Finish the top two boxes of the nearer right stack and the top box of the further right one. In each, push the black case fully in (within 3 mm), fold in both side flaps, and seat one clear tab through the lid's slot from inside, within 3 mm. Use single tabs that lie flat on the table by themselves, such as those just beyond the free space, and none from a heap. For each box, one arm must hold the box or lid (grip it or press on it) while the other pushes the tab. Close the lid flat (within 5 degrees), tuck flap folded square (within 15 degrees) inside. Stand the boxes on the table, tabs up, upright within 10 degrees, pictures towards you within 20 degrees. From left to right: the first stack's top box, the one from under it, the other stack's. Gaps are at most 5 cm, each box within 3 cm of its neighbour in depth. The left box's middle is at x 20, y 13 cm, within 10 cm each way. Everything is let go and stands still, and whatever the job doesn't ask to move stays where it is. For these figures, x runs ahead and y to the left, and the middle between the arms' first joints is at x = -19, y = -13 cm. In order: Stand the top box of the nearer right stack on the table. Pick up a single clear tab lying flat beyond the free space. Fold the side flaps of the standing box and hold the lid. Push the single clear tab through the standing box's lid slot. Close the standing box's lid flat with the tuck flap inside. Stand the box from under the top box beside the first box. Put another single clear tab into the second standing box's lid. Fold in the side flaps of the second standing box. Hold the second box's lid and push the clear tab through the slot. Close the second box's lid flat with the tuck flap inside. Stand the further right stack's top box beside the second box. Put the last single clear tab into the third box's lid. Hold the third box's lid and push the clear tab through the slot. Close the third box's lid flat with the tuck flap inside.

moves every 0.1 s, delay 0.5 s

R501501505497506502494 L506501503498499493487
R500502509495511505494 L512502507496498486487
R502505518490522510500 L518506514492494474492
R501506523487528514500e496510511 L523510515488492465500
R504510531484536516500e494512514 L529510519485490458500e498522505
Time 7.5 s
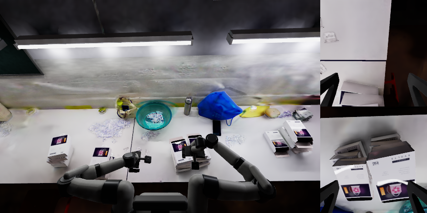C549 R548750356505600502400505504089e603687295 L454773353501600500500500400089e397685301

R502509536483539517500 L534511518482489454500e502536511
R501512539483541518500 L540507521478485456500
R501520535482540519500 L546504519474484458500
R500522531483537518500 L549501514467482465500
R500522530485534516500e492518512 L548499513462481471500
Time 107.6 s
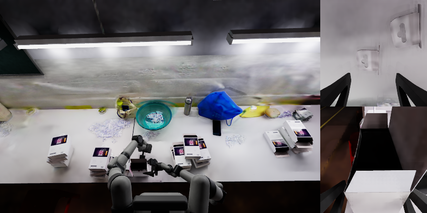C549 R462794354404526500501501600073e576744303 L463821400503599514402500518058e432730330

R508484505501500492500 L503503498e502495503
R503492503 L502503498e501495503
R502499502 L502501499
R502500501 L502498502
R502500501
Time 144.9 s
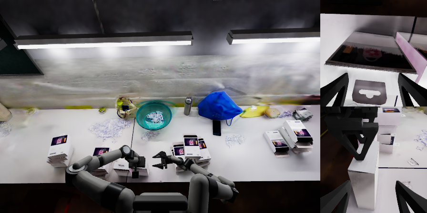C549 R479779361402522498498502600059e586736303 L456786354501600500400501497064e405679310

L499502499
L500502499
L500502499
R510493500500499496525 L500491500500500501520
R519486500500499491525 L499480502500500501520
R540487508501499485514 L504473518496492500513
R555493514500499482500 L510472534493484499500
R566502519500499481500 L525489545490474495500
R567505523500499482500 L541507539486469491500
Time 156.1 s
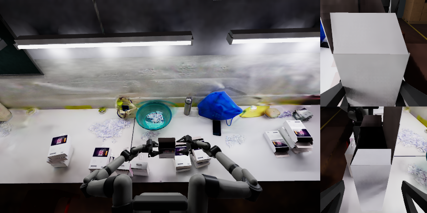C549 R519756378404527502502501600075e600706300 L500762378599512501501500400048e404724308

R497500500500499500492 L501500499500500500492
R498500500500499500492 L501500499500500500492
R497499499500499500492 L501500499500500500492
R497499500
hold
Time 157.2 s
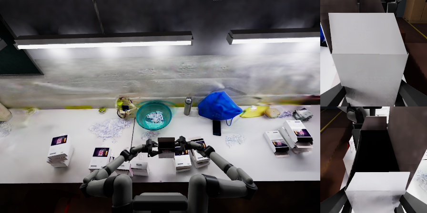C549 R512757377403526501501502600047e598710302 L500762378599513501501500400046e404724308

L501499500500500500530
L501499499500500500530
L488500500500500500522
L475502502500500500505
L453509508499498504473
L437517515498495508473
R497506489 L432525519497493512484
R493512479 L434527522497492514500
R486521461 L437528522497492515500
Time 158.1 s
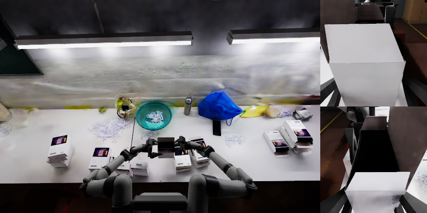C549 R512757377403526501501502600047e598710302 L498760378599511499499502400075e403722307

R482529450 L436528523498492517500
R478537452 L436533522495492522500
R478541461 L438535522493492526500
R477543481 L442536523492491532500
R474544495 L446536525491491537500
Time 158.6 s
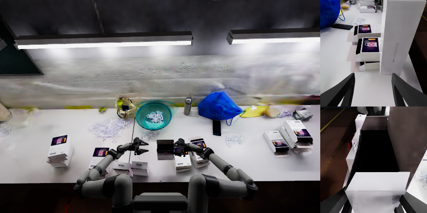C549 R509761370404526500501500600047e599712300 L469770387595529509509500400047e399716306

R479540506 L449538525490491541500
R481531507 L450540526489490543500
R487522504 L459544521489491541500
R491514503 L470547517489492538500
R496507502 L489542507492494524500
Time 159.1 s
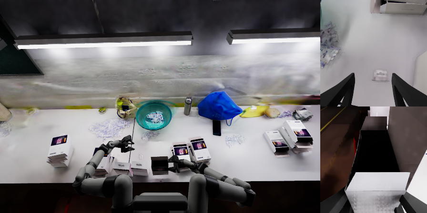C549 R499783353404528499499502600047e596721296 L439790398567573514523498403047e402712312

R500504502 L504537497494496513500
R502504500 L503521495496497505500
R502504500 L494510495498497502500
R502504500 L493502497
R502504500 L492500498
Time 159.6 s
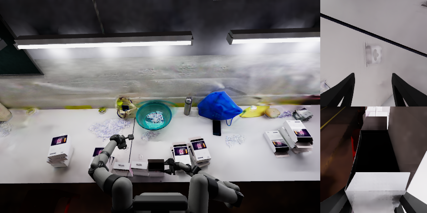C549 R493793355403525500500501600047e590734297 L418812408504600504536503407047e415714325

R502504500 L493500497
R501503500 L493500497
R502503500 L494501498
R501503500 L497501499
R501503500
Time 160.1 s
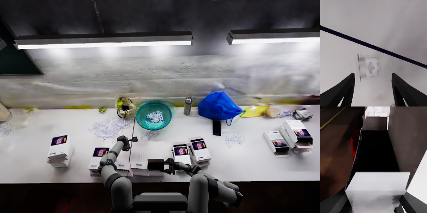C549 R493793355403525500500501600047e589734298 L421818406501600501537501407047e423718329

R502503500
R502503500
R502503500499501499528 L499507502500499500512
R503503500499501499528 L498513505500499500512
R512498500500500499519 L502518503500501500507
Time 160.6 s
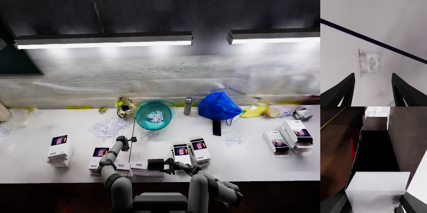C549 R493793355403525500500501600047e589734297 L419817406500600501538501407048e423718330

R521493500 L510520500
R530482502500500495500 L510516500
R530473504500500491500 L506510501
R522467507501499488500 L505505502
R515470509501500487500 L504503501
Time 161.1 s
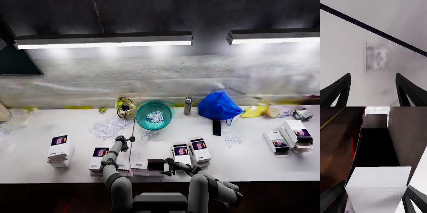C549 R494794355404526500500501600073e591732297 L415820408498600501541502409058e426720331

R505481503501500493500 L504502501
R501491501 L503502501
R499498499 L503502501
R498499498 L503501501
R498498498 L502501500
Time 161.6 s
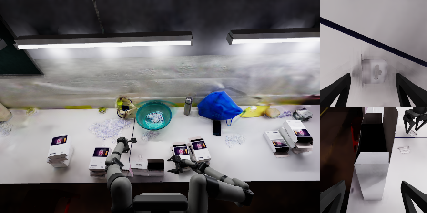C549 R507785357409542499500502600073e597719297 L417825407499600501540501408058e430722333

R498498498
hold
hold
hold
hold
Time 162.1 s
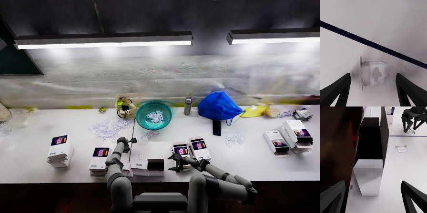C549 R507783358410543500500500600073e599715297 L418825407499600501539501408058e430723333

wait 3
L501501501
hold
L500502500
L498503499
L498503499
L500503498
L501503499
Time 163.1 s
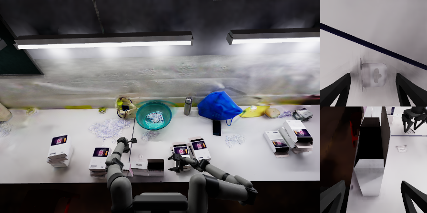C549 R507783357410543500501501600073e599714297 L418825408500600502539502408058e431723333

L500503499
L500503499
L501504498
L500500500
hold
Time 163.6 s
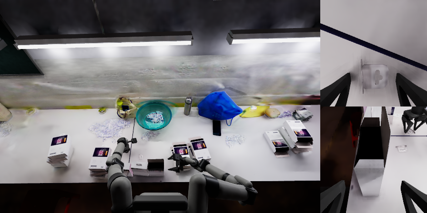C549 R507783357410543500501501600073e599714297 L418826408499600502539502408058e431724333

hold
hold
L499500499500500500463
L500500499500500500463
L499500500501500500476
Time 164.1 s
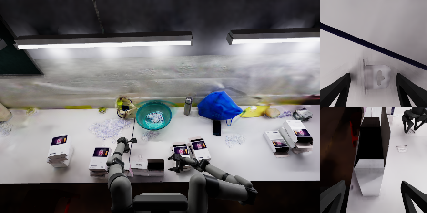C549 R507783357410543500501501600073e599714297 L418826409499600502539502408059e432724333

L499500501501500500489
L499500500500499500489
L500500500500500500489
hold
hold
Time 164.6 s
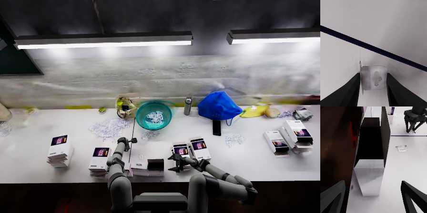C549 R507783357410543500501501600073e599714297 L418826408499600502538502408034e432724334

hold
hold
L501491500499504501490
L502482499499509501490
L505482499500522502490
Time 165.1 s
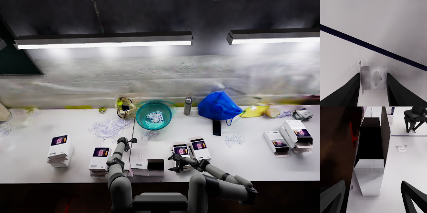C549 R507783357410543500501501600073e599714297 L418826408499600502539502408034e431723333

L503483501501532504490
L509491497501541505490
L514496494501547505490
L517498493502549505490
L516497493502548505490
L515495497503544504490
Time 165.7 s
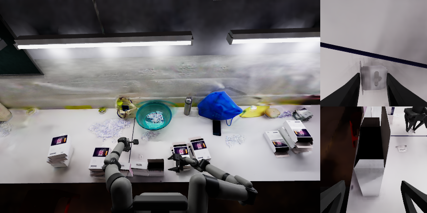C549 R507783357410543500501501600073e599714297 L422822407497600501510501401034e427719331

L514496499503539503490
L510501499503529502490
L506507500502520501490
L503508501501510501490
L502506501
